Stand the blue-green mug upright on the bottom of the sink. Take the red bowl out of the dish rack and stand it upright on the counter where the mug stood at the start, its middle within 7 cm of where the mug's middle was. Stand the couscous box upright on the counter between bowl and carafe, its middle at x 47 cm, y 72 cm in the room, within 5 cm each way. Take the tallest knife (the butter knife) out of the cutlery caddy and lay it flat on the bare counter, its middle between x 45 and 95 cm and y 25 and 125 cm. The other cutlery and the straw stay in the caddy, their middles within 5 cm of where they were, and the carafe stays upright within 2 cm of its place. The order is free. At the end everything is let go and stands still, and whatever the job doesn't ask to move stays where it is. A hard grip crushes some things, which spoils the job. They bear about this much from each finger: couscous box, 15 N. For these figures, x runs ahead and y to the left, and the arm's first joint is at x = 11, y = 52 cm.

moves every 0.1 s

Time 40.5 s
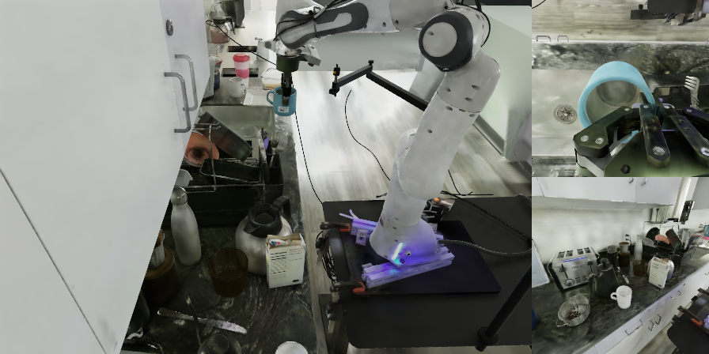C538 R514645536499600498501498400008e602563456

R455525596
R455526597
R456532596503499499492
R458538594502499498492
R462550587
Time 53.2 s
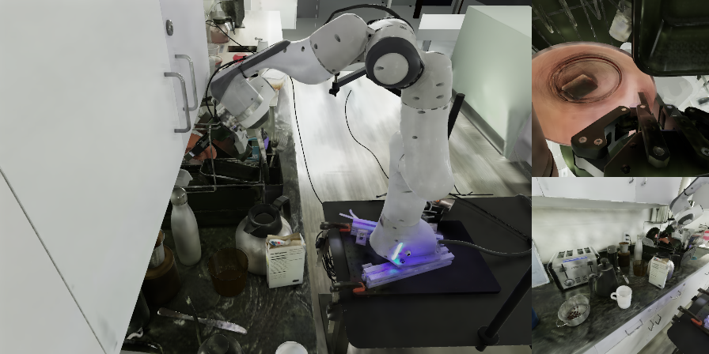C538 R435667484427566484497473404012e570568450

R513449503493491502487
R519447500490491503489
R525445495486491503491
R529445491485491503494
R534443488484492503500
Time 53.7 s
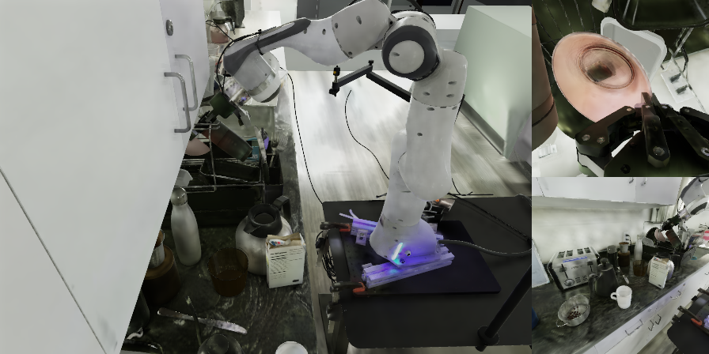C538 R439648484428561468508461408004e581565452

R537440486484494503500
R540437489486495503500
R542436492488496503497
R538445496492498503497
R533456499495499502497
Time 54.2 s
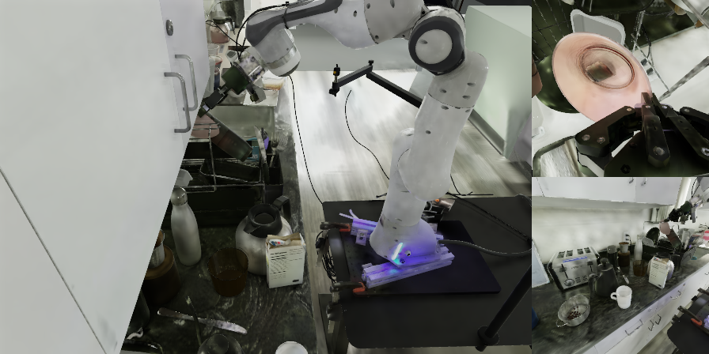C538 R450627483428555457513450414004e595562453

R523474498497500501497
R515487497
R510496496
R507500497
R505499498
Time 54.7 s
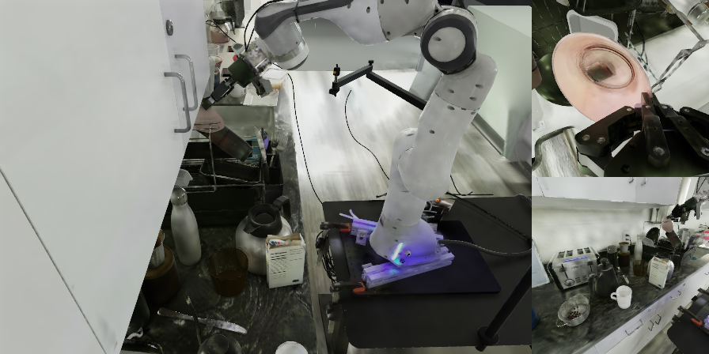C538 R453623483428554457512449415004e601562453

R505498498
R504497498
R504496499
R503497499
R502498499
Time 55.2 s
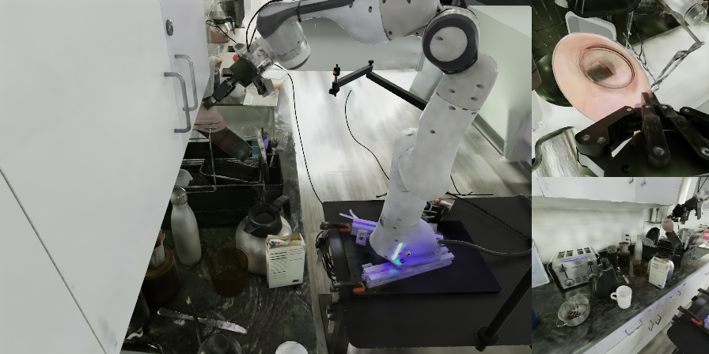C538 R455622483428553456513448416004e602562453

hold
R499501498
R498501499
hold
R498500502
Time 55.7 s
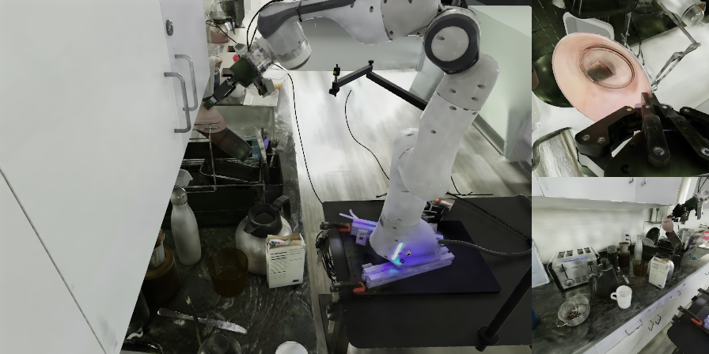C538 R455622482428553456513448416004e604562453

R499500502
R499500502
R498500502
R498500501
R514497500503499500497
R530493499505499500497
R556489493509497500497
R578484486512497501497
R589485469516496501497
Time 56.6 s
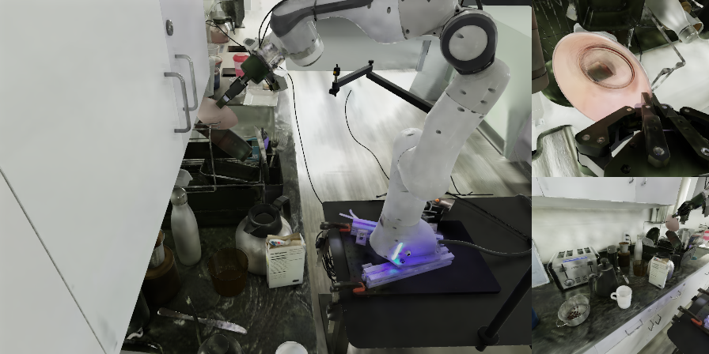C538 R467620482431558458517456412004e615563451

R592488452518496501497
R583497433520495501497
R573506424522496500497
R563513420523496500497
R558518422524497499497
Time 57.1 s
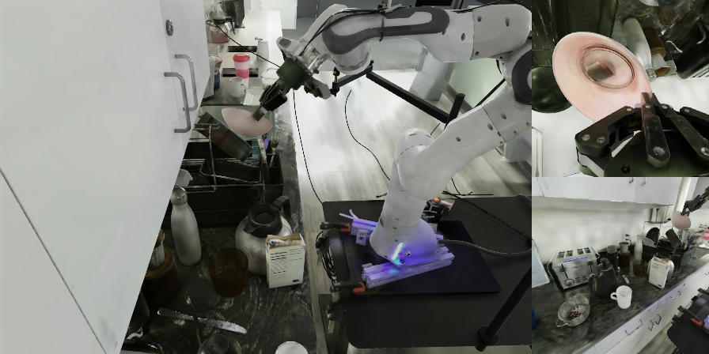C538 R493619456436568464528477407004e647575439

R554519425524497500497
R551520429524498500497
R546521429524497500497
R542523426523496499497
R535525422521495498497
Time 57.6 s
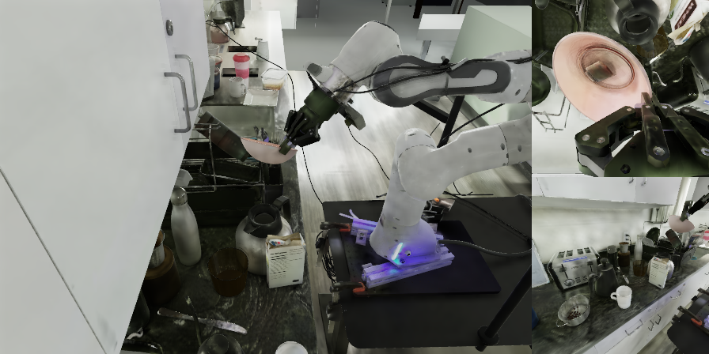C538 R510625425439577479537503407004e667594430

R529527421520495497497
R521530421519494496497e507514492
R515531421519494494497
R510531419518494493497
R506530414517493492497
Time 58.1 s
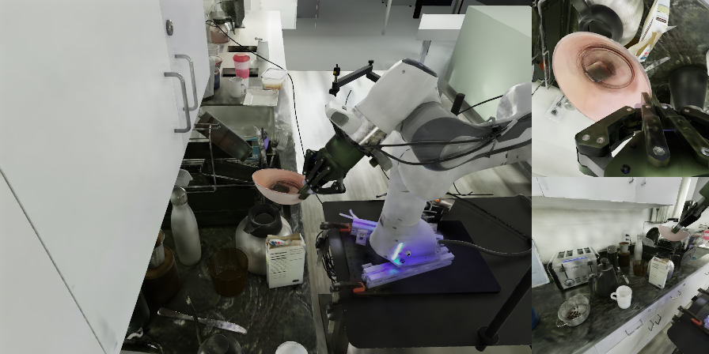C538 R519635395443582493546525415004e671600429

R504531409516492491497
R503532406516492490497
R501540412515493490497
R498547419515494491497e452464459
R496561438512496492497e454469462
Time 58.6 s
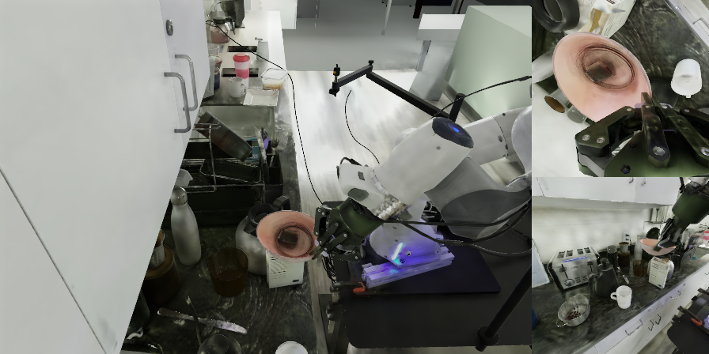C538 R524649364449586505557538427004e663593419

R494572452509497493497
R492579471504498495497
R491583485501500497497
R492582494
R494583500
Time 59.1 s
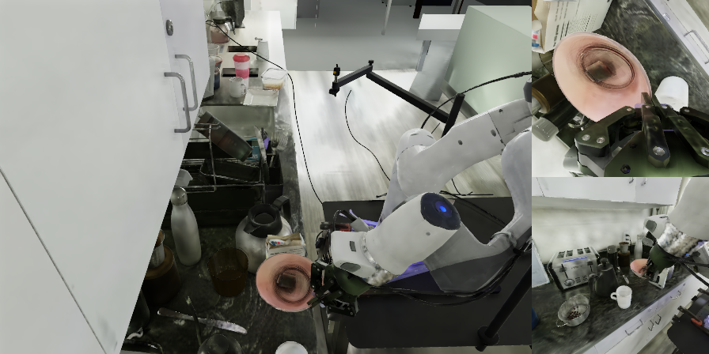C538 R524676356452587510561541432004e653588409

R495575501
R496568501498501499497
R496557499497501499497
R496550498497501499497
R496542498497502499497
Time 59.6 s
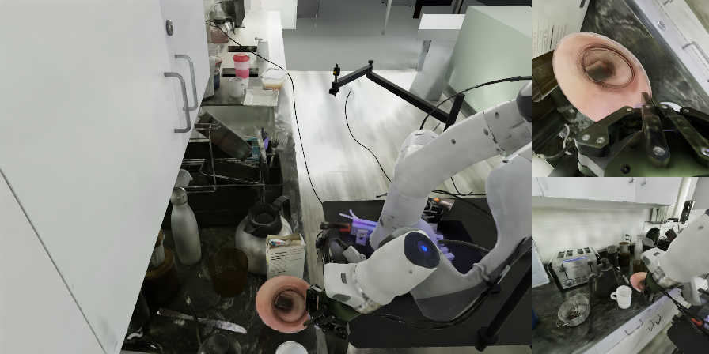C538 R524698357452587511561542433004e645588401

R497537498497502499497
R497525498496502499497e477495488
R497516496496502499497e482494493
R498509496496502499497
R499506496496502499497
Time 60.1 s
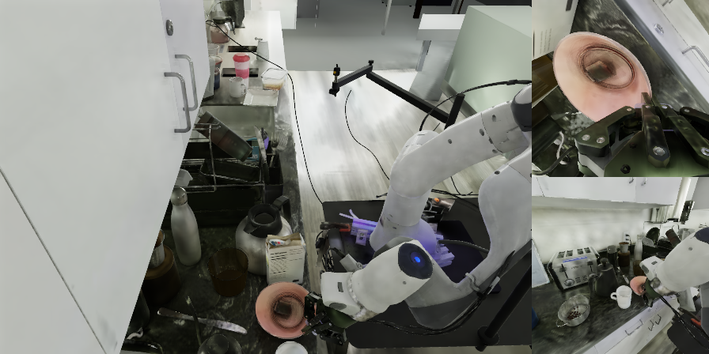C538 R523704357452587511561542432004e641589397

R499506496497501499497
R498505497497501499497
R498505498
R498503498
R499502498
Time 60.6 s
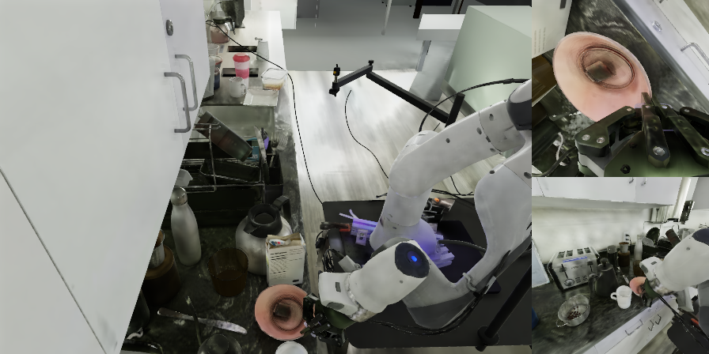C538 R522705356453588509560540431004e639587397

R501502499
R502502499
R503502500
R503502500
R502502500
R502501500
R502501500
R502501500
R502501500
R502501500501500500523
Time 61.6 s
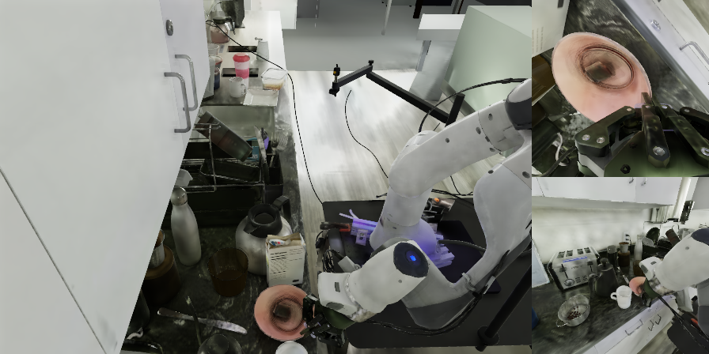C538 R522705356453588509560539430005e638587397

R502501501501500500523
R502501501501500500520
R498497502500500500511
R504481501
R511467499
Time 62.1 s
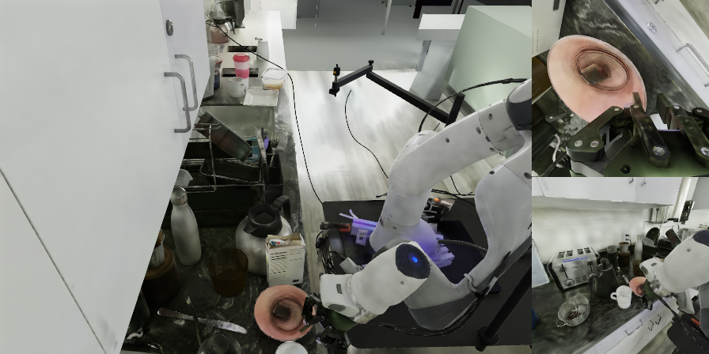C538 R524705355454588508561538430026e640587398

R520445498
R525430499
R523420503502500503500
R518416507503501504500
R511429510503501505500
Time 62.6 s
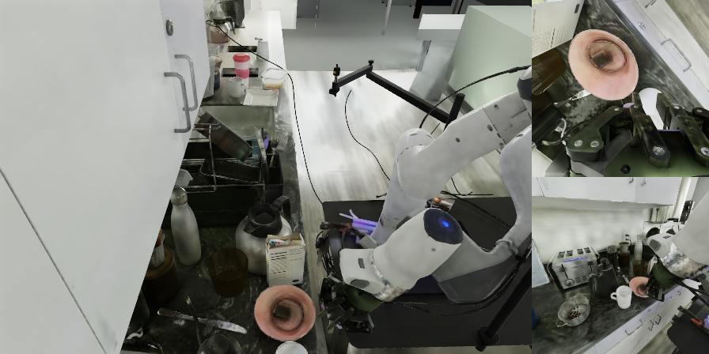C538 R533681352456590506563535431026e652586413

R506442511503502505500
R501464511503502504500
R499479511504502503500
R497488510504502503500
R497491508503501502500
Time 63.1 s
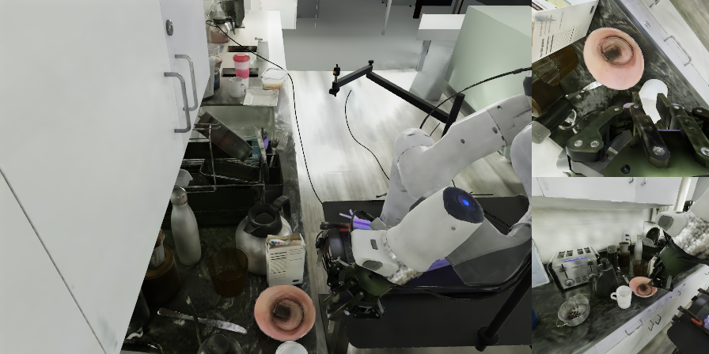C538 R534672353454589507562537431026e658588418

R497492507503501502500e501499503
R497492507502501502500
R498494505
R500496503
R502498501
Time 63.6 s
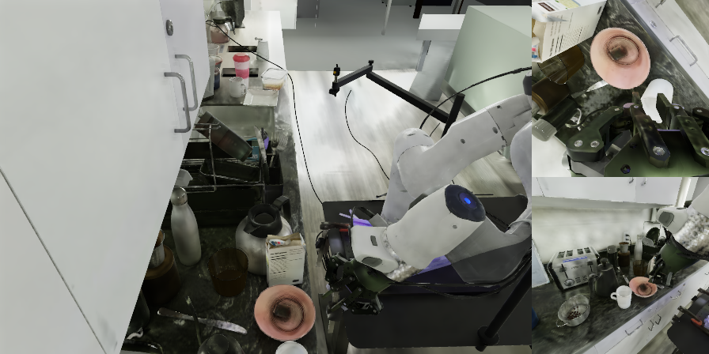C538 R533670355453588509561539431026e658588419

hold
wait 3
R499501502
R499501502
R499501502
hold
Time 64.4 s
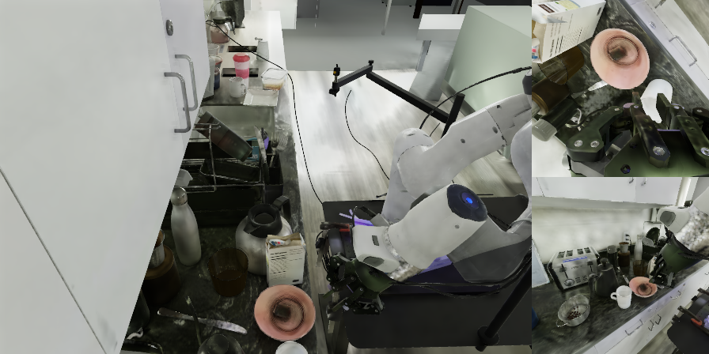C538 R534670355453588509560539431026e658588419

hold
hold
hold
hold
hold
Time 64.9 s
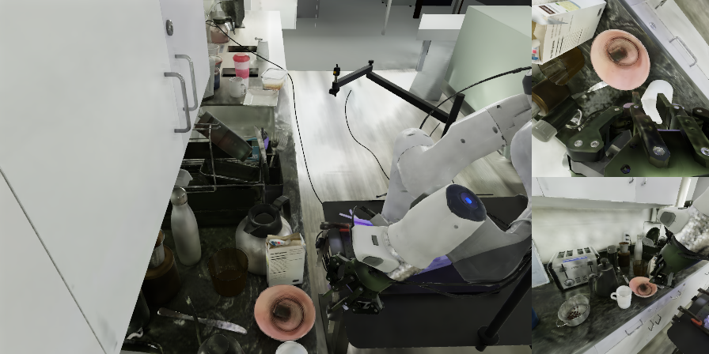C538 R534670355453588509560539431026e658588419

hold
hold
hold
hold
hold
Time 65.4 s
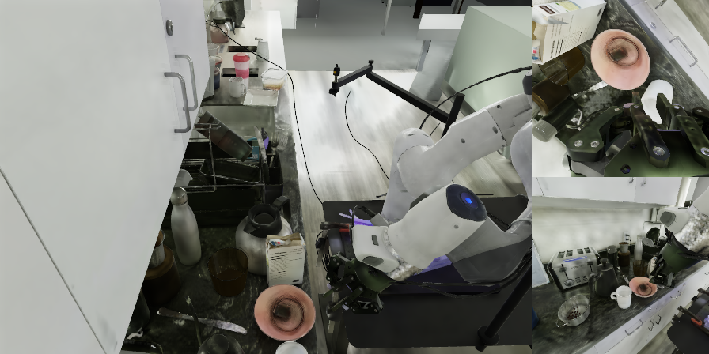C538 R534670355453588509560539431026e658588419

hold
hold
hold
hold
hold
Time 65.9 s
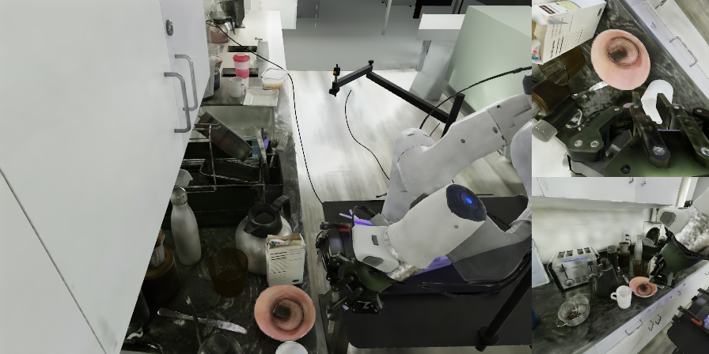C538 R534670355453588509560539431026e658588419

done
